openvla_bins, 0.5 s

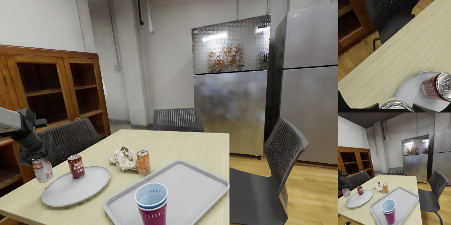R -529 214 697, -22 57 79, 91 -17 37, 55. Camera 452, -8 -97 -23

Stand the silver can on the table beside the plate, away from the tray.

92 149 150 126 115 126 155
